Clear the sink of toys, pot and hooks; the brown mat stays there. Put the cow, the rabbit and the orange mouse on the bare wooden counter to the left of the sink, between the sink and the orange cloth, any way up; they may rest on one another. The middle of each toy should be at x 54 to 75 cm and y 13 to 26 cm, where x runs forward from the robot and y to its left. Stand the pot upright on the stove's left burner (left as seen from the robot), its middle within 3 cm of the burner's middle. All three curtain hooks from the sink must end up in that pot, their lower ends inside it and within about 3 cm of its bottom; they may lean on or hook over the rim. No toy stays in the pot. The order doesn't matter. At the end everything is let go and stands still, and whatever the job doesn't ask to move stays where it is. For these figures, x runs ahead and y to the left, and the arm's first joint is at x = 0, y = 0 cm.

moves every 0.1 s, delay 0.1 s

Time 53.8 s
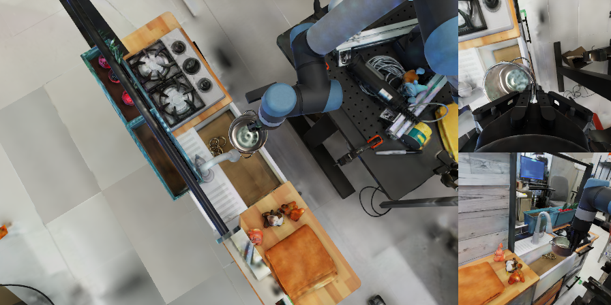C582 R530802315497600498593503537008

R438493537
R434494533
R435495533
R435495533
R435496532
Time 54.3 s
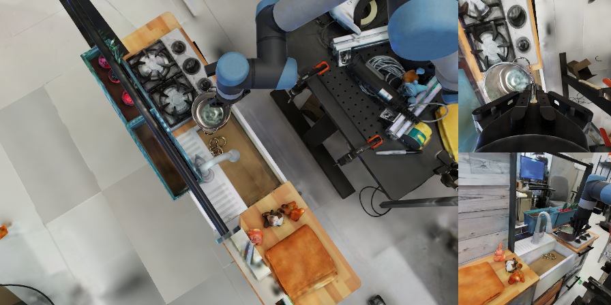C582 R502798331497600498593504537008

R438496530
R443497528
R458502521
R470507515
R487516507
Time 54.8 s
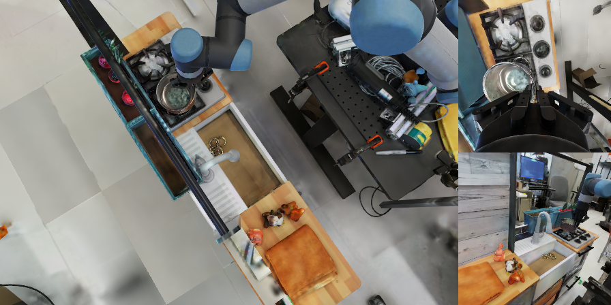C582 R477796344497600498593504537008

R494520503
R500520499
R500516499
R501510499
R500506499
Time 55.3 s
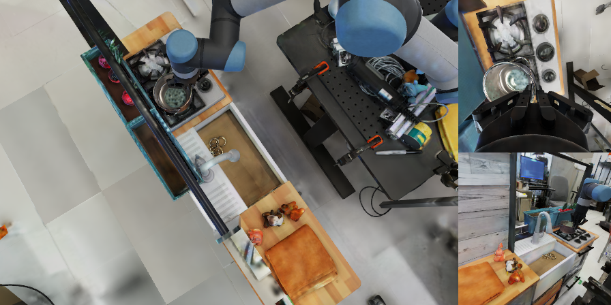C582 R474802345497600498593503537008

R500504499499500500514
R501504499499500500514
R501504499499500500514
R501504499500500500506
R501502499
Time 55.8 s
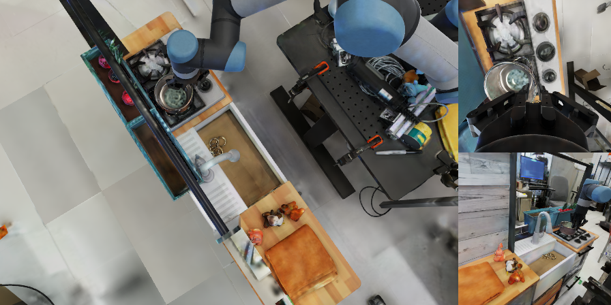C582 R474803345497600498593504537022

R500501500
hold
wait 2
R500495499499503500500
R501491499499506500500
R503481496498515500500
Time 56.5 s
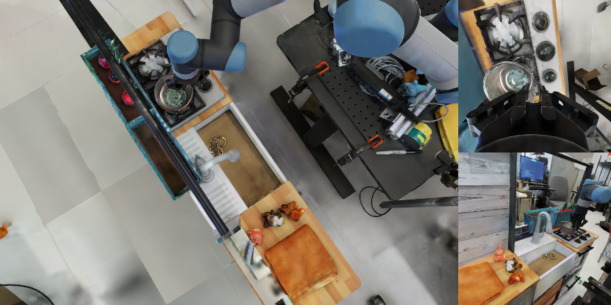C582 R474802345497600497593504536022

R505474493497522501500
R512475484495528501500
R518483477495530502500
R524498467494534502500
R525508462494536502500
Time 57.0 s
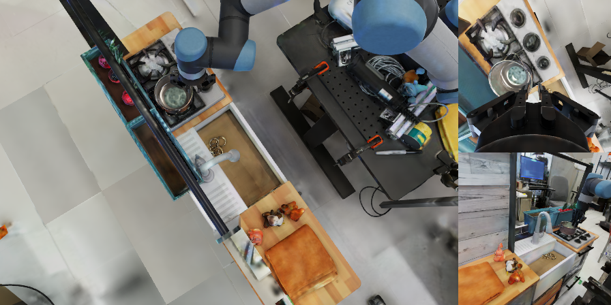C582 R479795339494600493600506498022

R524526458492542502495
R521538458492546502495
R517552459492549502494
R514557461492548501500
R510556467493543501500
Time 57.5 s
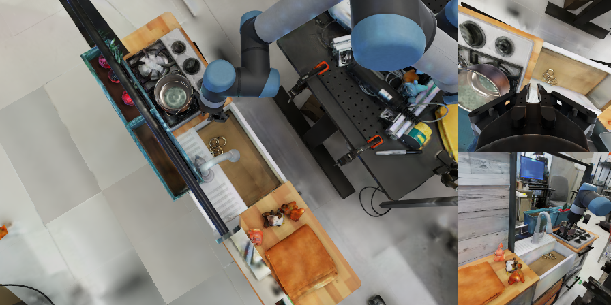C582 R489810321484598489575505434017

R508551471493539501500
R506547475496523501500
R504545476498510501500
R502534483
R501523488
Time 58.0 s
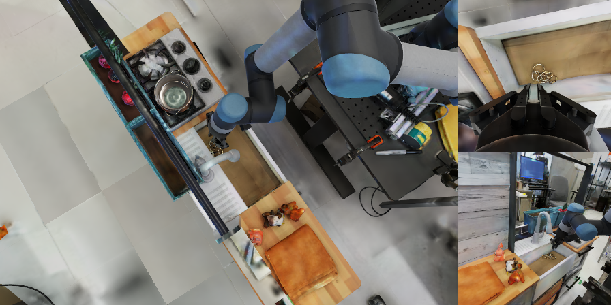C582 R492832308478597490542500409016

R500509495
R499504497
hold
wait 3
R500502500500504501500
R500504500499509502500
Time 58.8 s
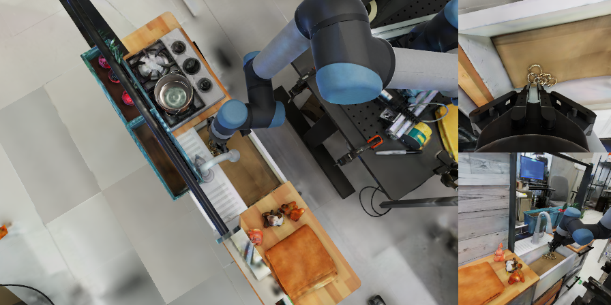C582 R492837306478597490541500409016

R500509500497521505500
R500513499496529508500
R501514499496527508500
R501512500497520506500
R500510500498510502500
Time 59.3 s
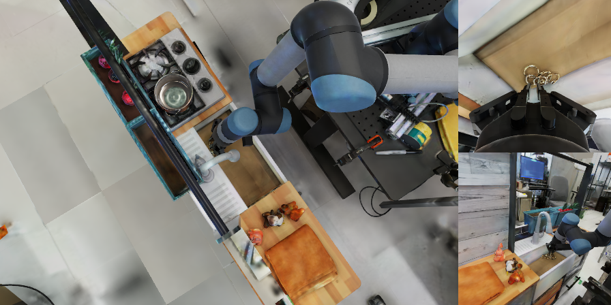C582 R491841306466594495510498400016

R499510500499505501500
R499506499
R500503500
R501500500500500500484
R500501500500500500484
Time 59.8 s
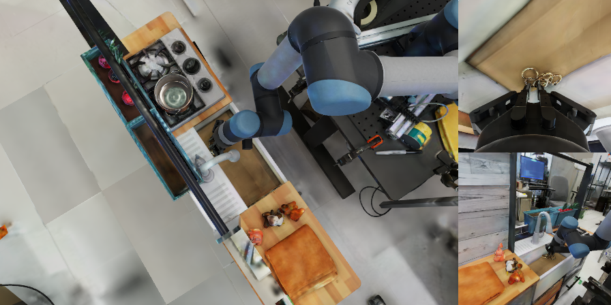C582 R491843306464593496503497400016

R500501500500500500485
hold
hold
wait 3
R502497500
R503494500
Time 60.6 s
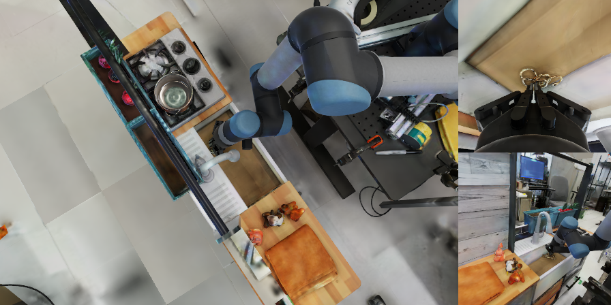C582 R491844306464593496503497400003

R506486501
R506481501
R506481500
R503485500
R501492500
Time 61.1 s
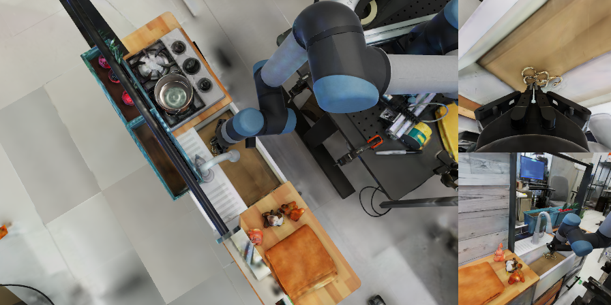C582 R493838306464593496503497400003

R500495500
R499497500
R500497500
R499497500
R499497500
R499498500
hold
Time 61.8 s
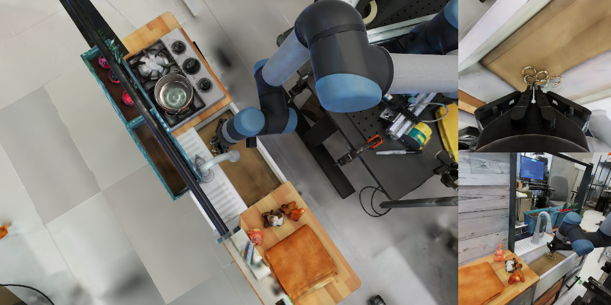C582 R494837306464593496503497400003

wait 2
R500495504
R500490508501500499497
R501476518502500498497
R501466525503501498497
R497450530504501498497
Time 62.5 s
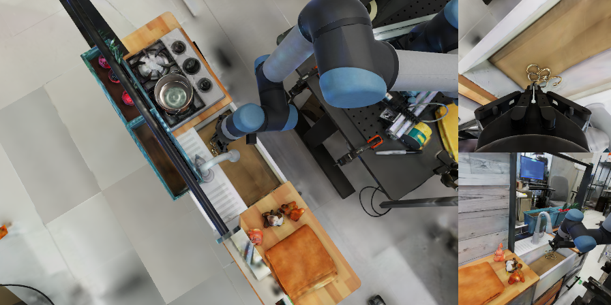C582 R494831310465594497503498400003

R492442530504502498497
R485435526505502498497
R481434521505502498497
R475437519505501497497
R471439521505502497497
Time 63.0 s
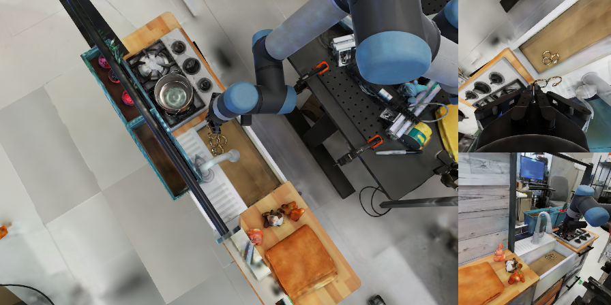C582 R489804321469595505501505400003

R465454526504502497497
R462465529504502498497
R457484535504501498497
R455495539505501498497
R459508537504501498497
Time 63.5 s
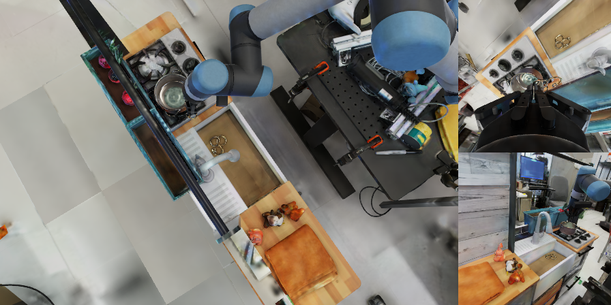C582 R472787334472595512499512401003

R467514531503502498497
R480527520
R488536512
R496542505
R498541503
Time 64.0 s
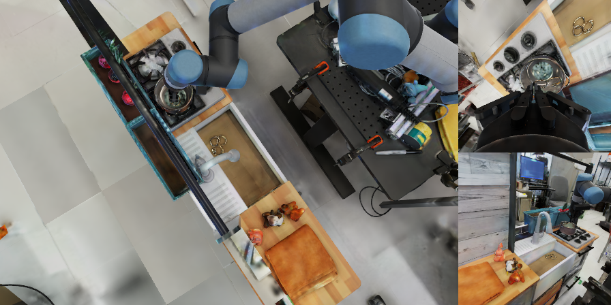C582 R461796344474595516497516401003

R500533501
R500526501
R500514501500500500514
R500509501500500500511
R500504501500500500511
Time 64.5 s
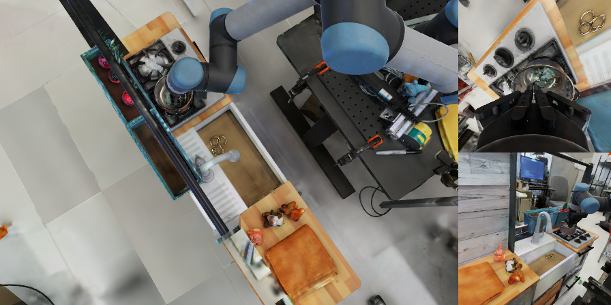C582 R460807344474595516497516401008

R501504501
R501504501
R500503501
hold
hold
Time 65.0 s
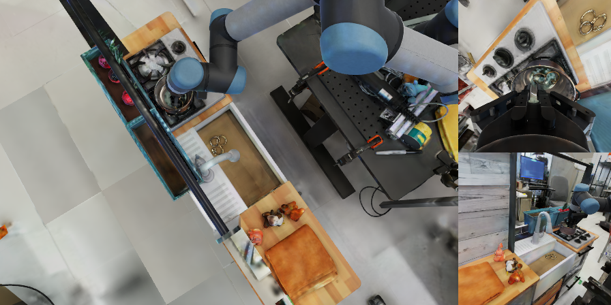C582 R460807344474595516497516401014

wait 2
R500494499
R501488499499499500500
R502474497498497500500
R503464496497496500500
R508463491497496500500
R513470487497496501500
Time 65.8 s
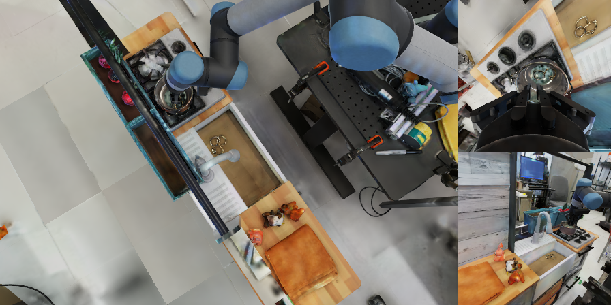C582 R461799343474596513501513401014

R525483476497496501507
R533491469497496501507
R542502460496495501513
R545508456495494501506
R544522455495493501513
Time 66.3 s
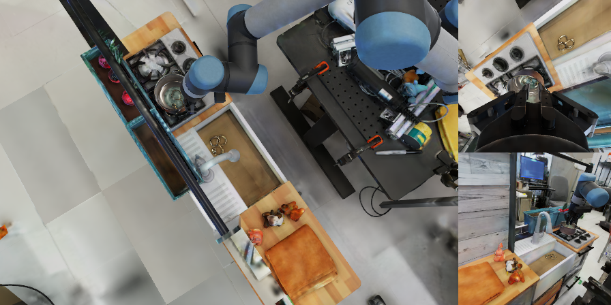C582 R475795332473596506507508401024

R540533458495493501507
R532547464495493502513
R528554468495494501506
R522560473495494501512
R520561475495494500507
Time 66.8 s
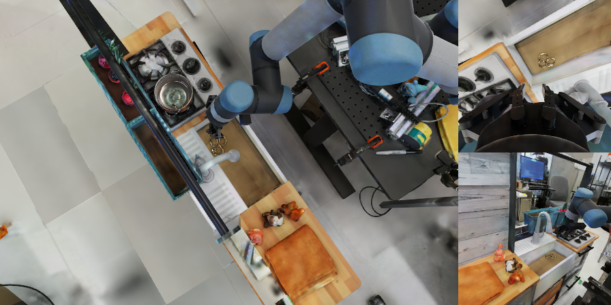C582 R490814315471596495517500401039

R513557482497495501507
R509551487
R503535493
R501524496
R499509498
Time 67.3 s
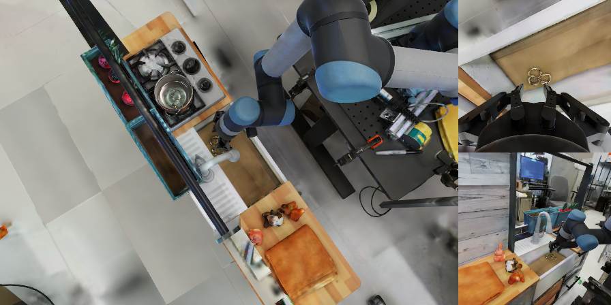C582 R495836309470595491522497402046

R499504499
hold
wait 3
R498504498
R497510498
R496515497
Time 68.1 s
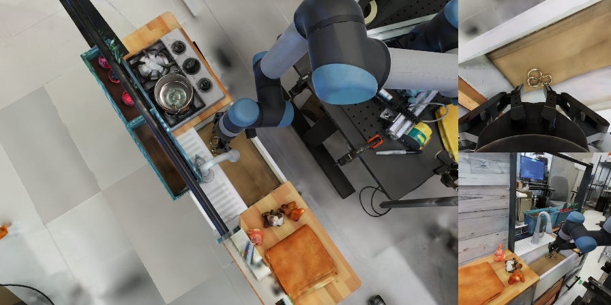C582 R494839309470595491522497402046

R496516498
R496514498
R497511499
R499506499
R500502499
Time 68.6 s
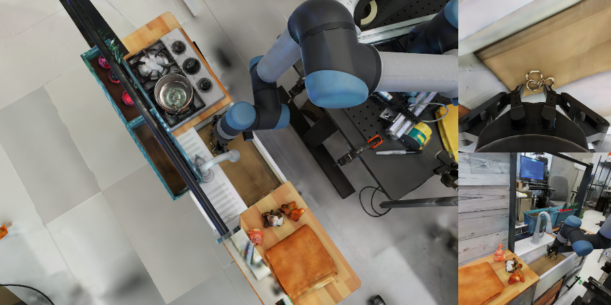C582 R492845308470595491522497402046

R500501500500500500460
R500501500500500500460
R500501500500500500460
R501501500500500499468
R501501500500500499468
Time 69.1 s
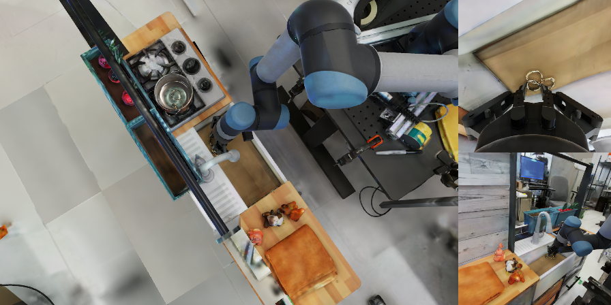C582 R492845308470595491522497402032

R501500500500500500468
hold
hold
R502498500
R503494501
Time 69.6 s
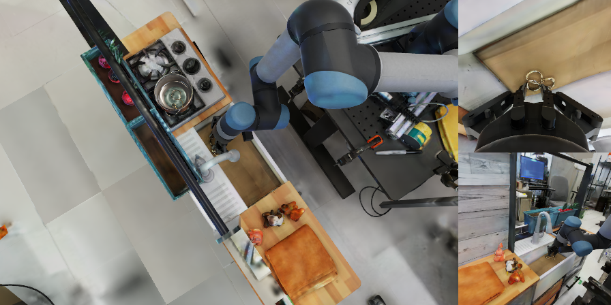C582 R492845308470595491522497402032

R505487501
R506481502
R504481502
R503485502
R500491501
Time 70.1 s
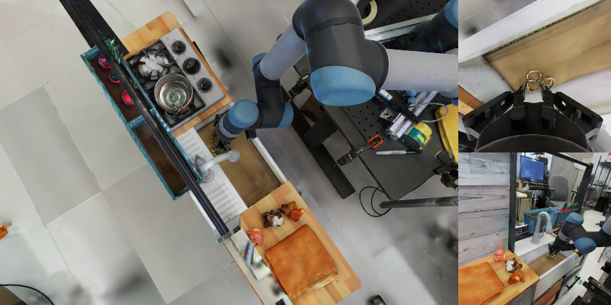C582 R495840309471595491522497403032

R500495501
R498497501
R498497501
R498497500
R498497500
R499498500
hold
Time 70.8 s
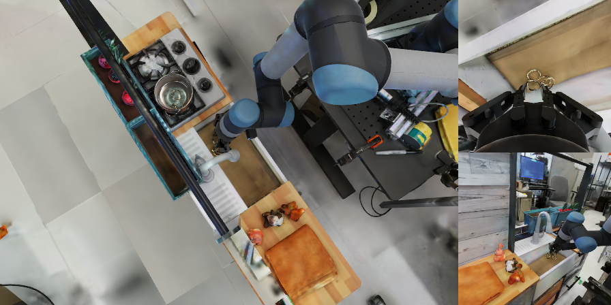C582 R495838309471595491522497402032

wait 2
R500493502
R501487504500500499490
R499470509501501498490
R497458513502501497490
R489442518504501496490
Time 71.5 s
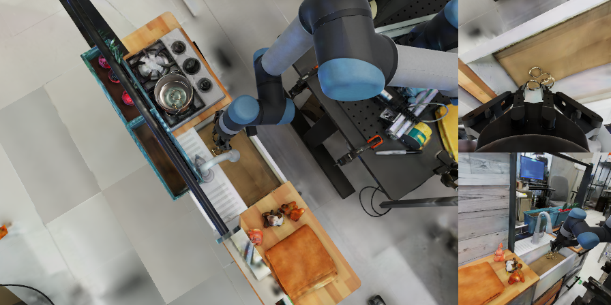C582 R495831311472596491521497402032

R483436521504500495490
R476433523504500495490
R472435525504501496490
R464443530505501496490
R458449534505501496490
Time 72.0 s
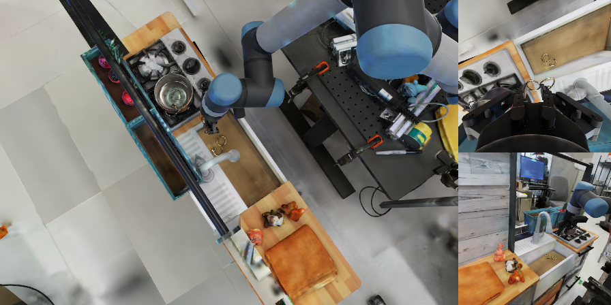C582 R485803320479598497521502402032

R452465539504500496490
R449476541504501496490
R455492536504501496490
R463500530503501496490
R478518518
